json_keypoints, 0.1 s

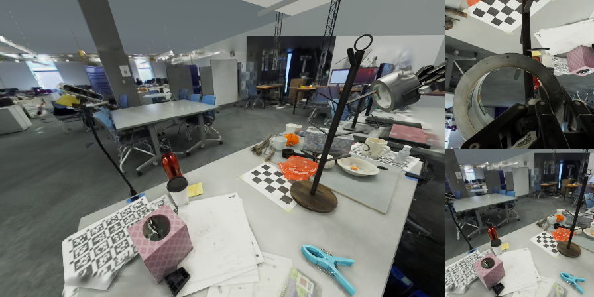R 518 -201 407, 63 46 -63, -60 80 -2, 16. Camera 519 410 479, 70 -55 -46, -64 -77 -6
{"arm": {"points": [443.1, -256.5, 482.4, 529.0, -215.4, 407.3, 507.6, -187.1, 406.5]}}

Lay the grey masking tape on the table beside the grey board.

{"arm": {"points": [422.4, -262.7, 500.4, 502.7, -213.6, 425.4, 490.2, -197.4, 425.4]}}
